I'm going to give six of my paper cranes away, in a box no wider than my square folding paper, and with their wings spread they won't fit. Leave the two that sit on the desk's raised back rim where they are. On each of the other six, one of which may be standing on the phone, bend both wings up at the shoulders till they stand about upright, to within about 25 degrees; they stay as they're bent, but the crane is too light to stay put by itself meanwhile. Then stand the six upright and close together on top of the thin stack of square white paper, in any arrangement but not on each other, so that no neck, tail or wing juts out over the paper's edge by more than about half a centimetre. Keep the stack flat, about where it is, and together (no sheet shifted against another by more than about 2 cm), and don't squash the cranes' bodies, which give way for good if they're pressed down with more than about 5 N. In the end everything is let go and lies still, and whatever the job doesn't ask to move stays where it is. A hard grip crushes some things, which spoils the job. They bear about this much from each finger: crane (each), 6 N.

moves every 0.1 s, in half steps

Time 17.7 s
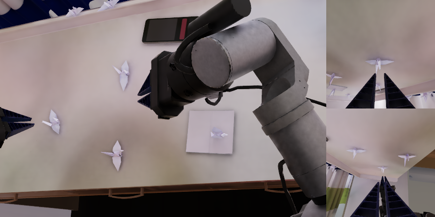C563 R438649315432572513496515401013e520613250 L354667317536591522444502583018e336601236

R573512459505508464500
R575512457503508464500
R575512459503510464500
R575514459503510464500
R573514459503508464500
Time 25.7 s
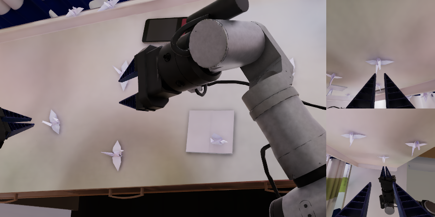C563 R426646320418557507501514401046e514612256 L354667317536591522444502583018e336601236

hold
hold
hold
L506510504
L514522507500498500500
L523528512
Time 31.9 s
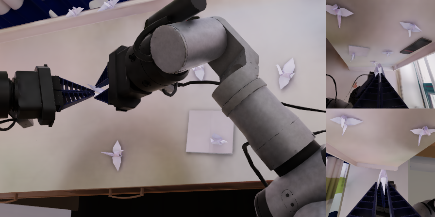C563 R414643319419558507501513401021e510609260 L413642319563575520474497596004e351609245

hold
R520494499500500500509
R540486497500500500509
R552480500500502500506
R552478500
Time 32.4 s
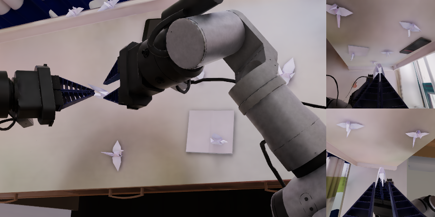C563 R422640319419559507501513401029e514609259 L413642320563575520474496596004e351609245

R532486500
R510496503
hold
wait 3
R510502507500502498500e500502498
R536512525502510494500e503506490
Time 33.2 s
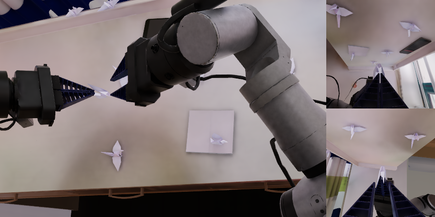C563 R427639320420560509499514401030e517609258 L413642320563575520474496596004e351609245

R575524548501522488500e508514478
R616538561499534484500e510520469
R656548565497542480500e515524459
R693562554492550473500e515524453
R716568536488556471500e516524449
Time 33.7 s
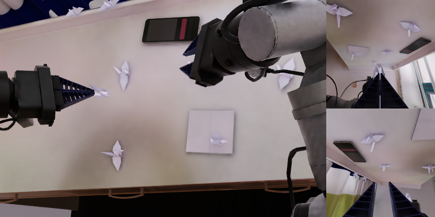C563 R466652335442575532467514407030e520614249 L413642320563575520474496596004e351609245

R726570508484556473500e514522447
R720568482482556475500e512518451
R695558462482550477500e511516455
R652544455483538483500e509510465
R590524470491524491500e503506480
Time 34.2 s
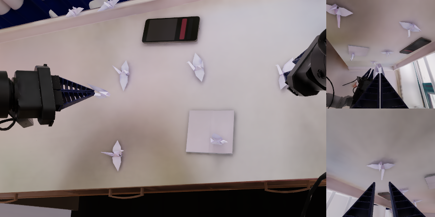C563 R514667329475590537434512426030e523618239 L413642320563575520474496596004e351609245

R533508488496510498500e501504492
R504500496
hold
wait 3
L517506493500500502500
L533512488498500506500
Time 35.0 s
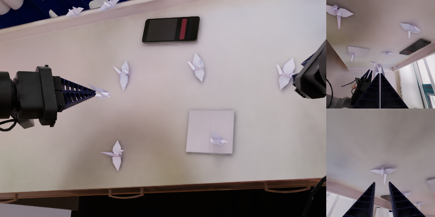C563 R516667328476590536432511428030e523618238 L413643320562576520473496596004e351610245

L564518479495502510500
L578520476495502512500
L593522469495504514500
L595524467495504516500
L601524465495506514500
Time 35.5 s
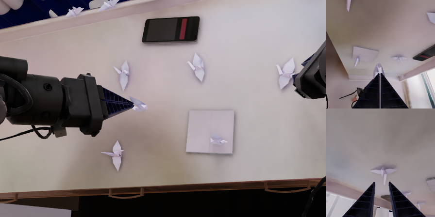C563 R517668328476590536432511428030e523618238 L434651312551585515473499596004e362613249

L599524465495504514500
L591530468495502514500
L584538470493504514500
L564552479495504510500
L547560487
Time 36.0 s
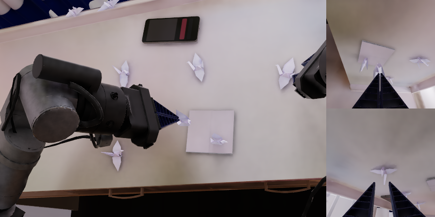C563 R517668328476590536432511428030e523618238 L454661306542590511474500597004e376615254

L527554492
L517546491e500500500
L508524497e494496506
L500506500
L504496502
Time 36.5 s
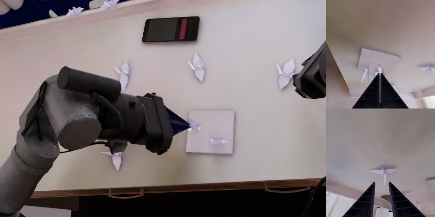C563 R517668328476590536432511428030e523618238 L457669305541590510474501597004e377616253

L504498502
L504498502
L504496500
L502498500
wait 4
L500508500
L502516498500498502500
L500518498
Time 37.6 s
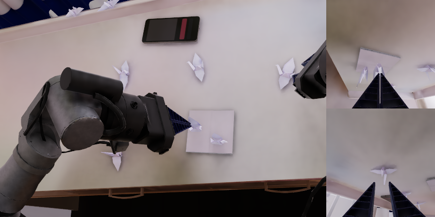C563 R517668328476590536432511428030e523618238 L457670305541591511474500597004e378616253

L502518496
L500512498e492496505
L500506496e492494505
L498500502500498500508
L500500500500498500508
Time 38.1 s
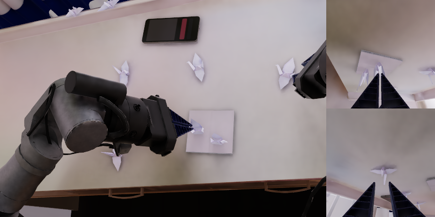C563 R517668328476590536432511428030e523618238 L457672305541591511473501596008e377616254

L500500500500500500505
hold
hold
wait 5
R493518508500498500488
R489538513500498500488
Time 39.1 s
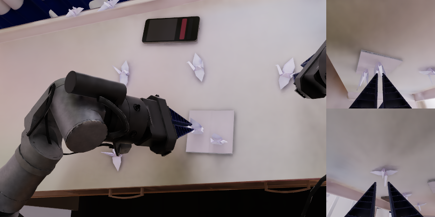C563 R516670329476590536432511427022e522618238 L457672305541591511473501596011e377616254

R483540515500498500493
R485534513
R491518509
R496506502
hold
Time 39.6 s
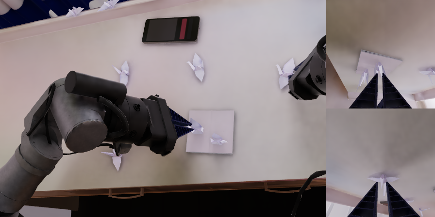C563 R514676330476590536432511427019e521618239 L457672305541591511473501596011e377616254

hold
R498500502500500500488
R498500502500500500488
R498498502500498500495
hold
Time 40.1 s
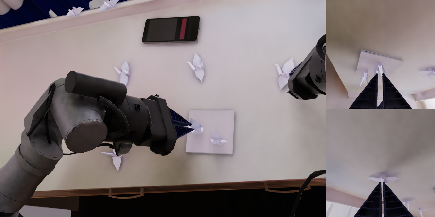C563 R514676331476590536433511427006e521618240 L457672305541591511473501596011e377615254

hold
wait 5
R496482500 L492480497
R490464499 L484458497
R474442498504496502500 L478430500502502496500
R462430493506492504500 L476412502504502494500
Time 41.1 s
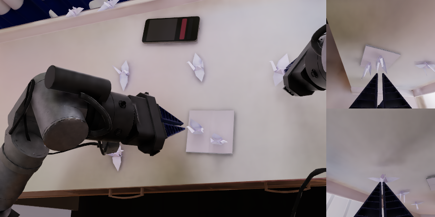C563 R510667330474590536435511425005e521618240 L454662303542590510474502597011e373614254

R443434490509482509500 L490424523509508485535
R429444487511474511500e515498487 L509442539514516473535
R423454482511472513500e519498485 L513464547514516471521
R427458483513472513500 L515478545512516471500
R425458483513472513500 L515484545512514471500
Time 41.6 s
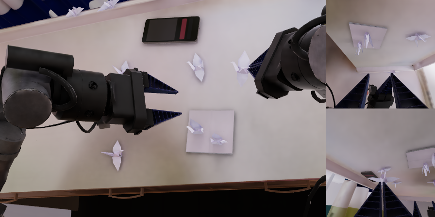C563 R491653326455582536453513413005e523618238 L457650313565575511489494599045e369612255

R423458482511472513500 L515484547512514471500
R431462485511474511500e512494503 L517486541510514473500
R439464488509478511500e516492503 L517484541510512475500
R461476489506484506500 L512488531507508480500
R470482494506488504500 L506492523505506488500
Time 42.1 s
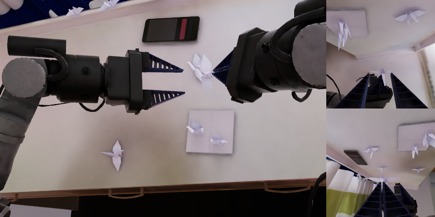C563 R477645322442575532469516406005e524617239 L460647321580559509498487599045e372612257

R484490497504494502500 L505496512502504494500
R492496499 L504496504
L502498500
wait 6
L518508501
L536516503496502500500
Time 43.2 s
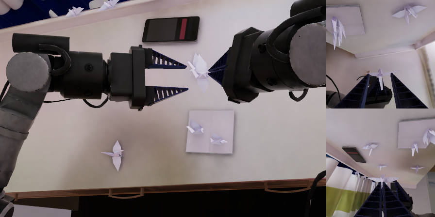C563 R475643322440574532471517406005e523617240 L464647323582556507500487599045e375611259

L542518503
L538514505
L528500500
L520486499
L514476499500500500486e487488511
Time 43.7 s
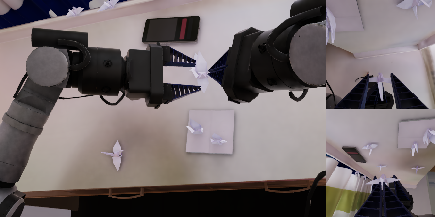C563 R475643322440574532471517406005e523617240 L471647323582557506500489599042e380610262

L512472497500500500486e483488511
L506476498502500500492
L506476498
L502488500502500500487
L498496500502500500487
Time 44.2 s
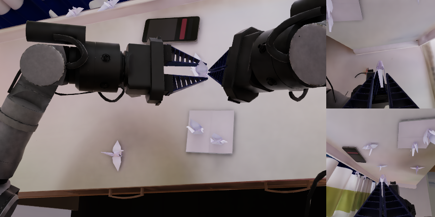C563 R475643322440574532471517406005e523617240 L473642322583556506500488599026e378608263

L498502500500500502493
L498504502
L498504502
hold
L484496499500500500510
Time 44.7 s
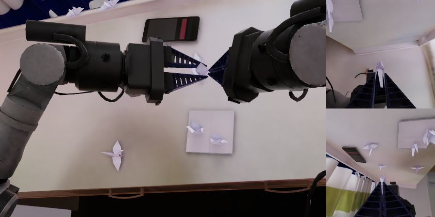C563 R475643322440574532471517406005e523617240 L473642322582556506501488599022e377608263

L470492500500500500510
L456486499500500500506
L450482498
L452482500
L460486499
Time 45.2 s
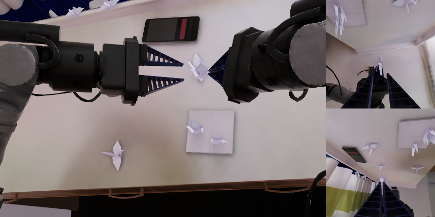C563 R475643322440574532471517406005e523617240 L462638322582557506501488599029e370608262

L478492498
L494498500
hold
hold
R505512486496504496500 L483508507502500504489
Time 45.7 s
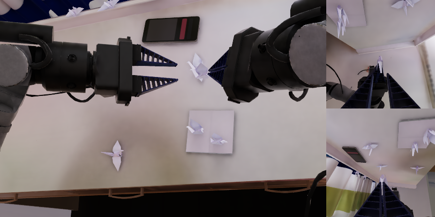C563 R475644322441574532471517406005e523617239 L459638322582557506501488599027e368607262

R510522471495508490500 L467516516503502510489
R514538451491510481500 L442528532507504519493
R516546439490512477500e520506449 L429534541510504525500
R515554431488514475500e522504443 L419540544510504529500
R517562431488514473500 L417542544510506529500
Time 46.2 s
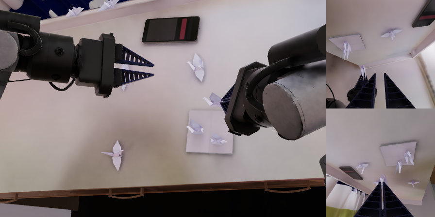C563 R479655308460586531463515408005e525619228 L443646330570571508509481598018e366601266

R501566452491506483500 L412542548510506529500
R490570473496502494500 L412544548510506529500
R489566489 L419540544510506531500
R489560491 L421540540508506533500
R492544495 L433534535508508533500
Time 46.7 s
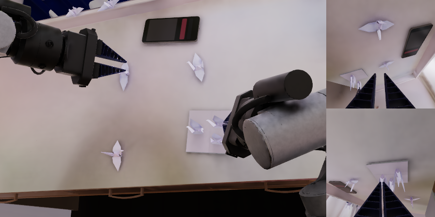C563 R477670304465589530462516409005e522622220 L423656341550586511520476595018e366593272

R497532492 L440532532508508533500
R500516496e508498499 L452526527508508531500
R502506498e510496501 L458524523508508531500
R504502500498500498507 L466520520508510529500
R502500500500500500506 L471518518506508527500
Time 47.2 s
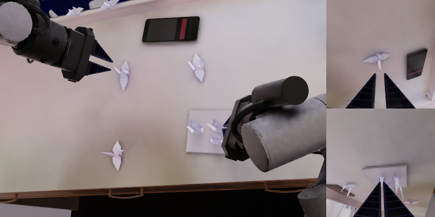C563 R476673303465589529462515409007e523622220 L409664347525596514535477591018e371588277

L479514515505506518500
R504502498 L487508511503504512500
L494504506501502508500
hold
hold
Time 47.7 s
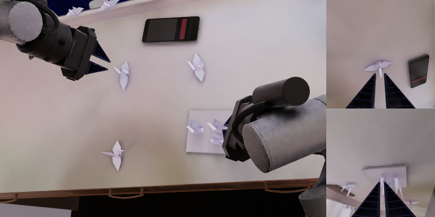C563 R476674303465589529462515409010e523621219 L406666349515598516540480589018e375586278

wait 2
L506520504
L509540509
L508544505
L504536504
L502520502
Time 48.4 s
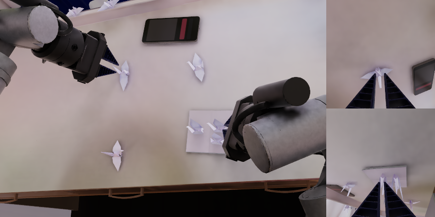C563 R477674303465589529462515409010e523621219 L408674351514598516540480589018e383586280

L502506500
L500498502
hold
hold
L502498502500502498488
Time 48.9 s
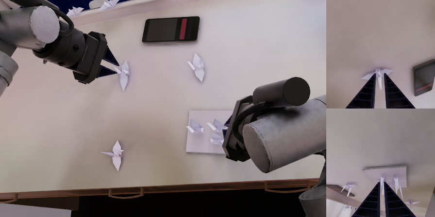C563 R477674303465589529462515409010e523621219 L408675351514598516540480589018e384586280

L502500502500502498488
L500500500500498500495
hold
L496502498
L496502498
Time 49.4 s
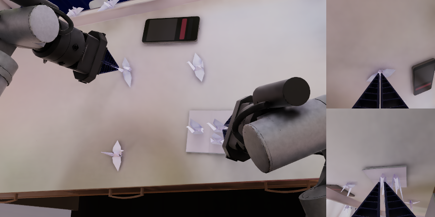C563 R477674303465589529462515409010e523621219 L408674351515598516540479589004e384586280

L498502500
hold
hold
L504498502
L504498500
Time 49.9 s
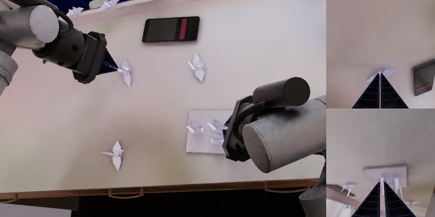C563 R477674303465589529462515409010e523621219 L408675351515598516540479589004e384586280

hold
hold
L494502498
hold
hold
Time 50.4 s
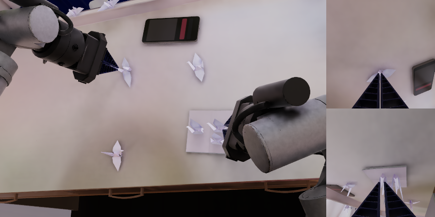C563 R477674303465589529462515409010e523621219 L408675351515598516540479589004e383586279

hold
hold
R506482496 L500480494
R511462491 L503458490
R513438487 L510438475501500490500
R513422485 L517426461501498482500
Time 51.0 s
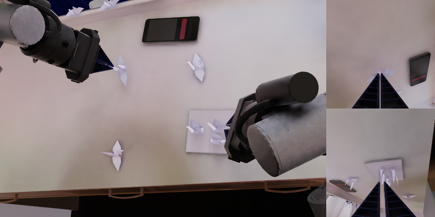C563 R479664300465589529462514409010e525620221 L409665347518597516537479590004e372588276

R477426506502490502536 L516438451500494472500
R442434524502482504536 L524454446501492464500
R415452534501478508522e494486586 L514464443498490466500
R405468539501478508500e488484585 L516462447499490464500
R407478541502478506500 L518462449501488464500
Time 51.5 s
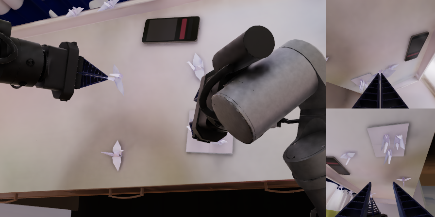C563 R462651307456587524476514404046e524617238 L413653333546587517520471593004e352595262

R403476541501476508500 L514464447499488464500e459540429
R403476539499476508500 L514466451498490468500e471538434
R403474541499478508500 L511468457500490470500
R411476536501480508500e465466572 L510474467500494478500
R421480532500482506500e471462564 L504484478499494486500
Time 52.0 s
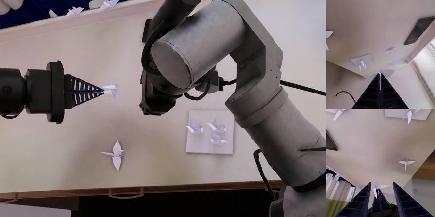C563 R438645317446583514495514401046e513612256 L416646321564574521505469595004e345603248

R448490524500486502500 L505490492501496492500
R461490515500490502500 L500496498
R481498507 L502496502
R492498501
hold
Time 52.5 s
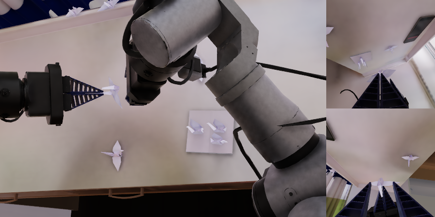C563 R431643320444582511501514401046e509608263 L416645321566572521503469595004e344603246

R496500498
R496500498
R496500498
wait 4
R498502502498496496500
R496502504497492490500
R494502506497490488500
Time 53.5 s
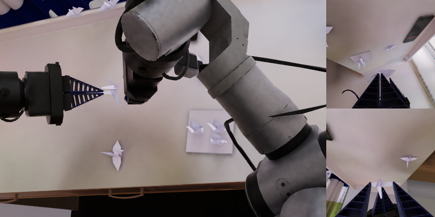C563 R431644320448585508505512401046e507605266 L416645321566572522503469595004e344603246

R494504506497490486500
R494504506495490486500e491458537
R494502506495488486500e491454537
R501506510497490486500
R497506508497490486500
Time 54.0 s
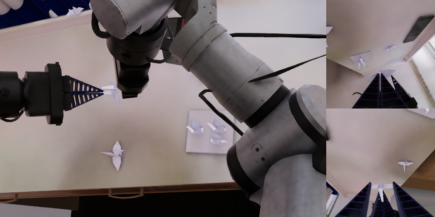C563 R429645322458591500516507402046e502595274 L416645321566572522503469595004e344603246

R494506506497490486500
R494504506497490488500
R488514503497494492500e479466518
R480522499498496496500e483476513
R484514499
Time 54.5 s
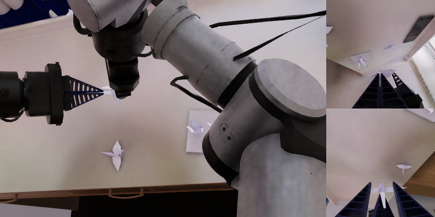C563 R425648322465594495522503403046e495589278 L416645321566572522503469595004e344603246

R478496494
R476486496500500500485
R478484496500500500485
R480484495500500500491
R482484495e497480510
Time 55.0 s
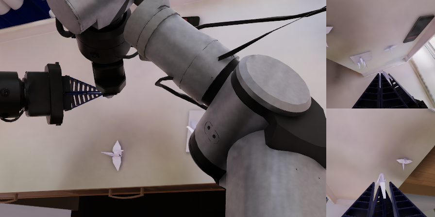C563 R419645320465594494522503403032e492587279 L416645321566572522503469595004e344603246

R490490497500500500488e503482508
R502498504502500498488
R502502502500500500493
hold
hold
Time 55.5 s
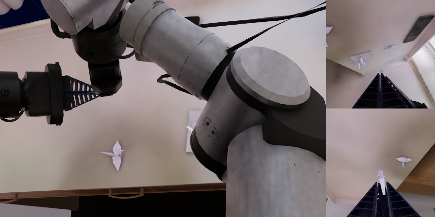C563 R419644320466594494522502403020e493585280 L416645321566572522503469595004e344603246

hold
R512482503502500500510
R524464506502500500510
R531454508500500500506
R532452506
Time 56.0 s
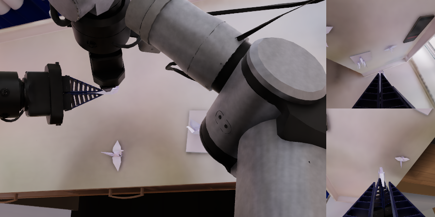C563 R423638321466594495523503403029e496583281 L416645321566572522503469595004e344603246

R518470505
R504492502e508488505
hold
R504502502
hold
